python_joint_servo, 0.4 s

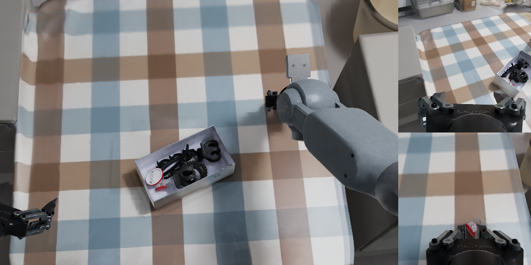R joints -10 70 -53 37 92 -22 19, 651 -222 22, 47 -1 -88, -3 -100 0, 21. L joints 14 -10 64 -118 -76 6 -24, 397 258 230, 62 -25 -75, -37 -93 0, 90. Camera 110 -14 1171, 38 -2 -93, -5 -100 0
right.servo_j([-0.181, 1.219, -0.930, 0.654, 1.601, -0.381, 0.324])
right.gripper.move(0.021)
left.servo_j([0.237, -0.174, 1.124, -2.067, -1.319, 0.103, -0.413])
left.gripper.move(0.090)

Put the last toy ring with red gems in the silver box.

right.servo_j([-0.155, 1.054, -0.880, 0.982, 1.670, -0.444, 0.509])
right.gripper.move(0.000)
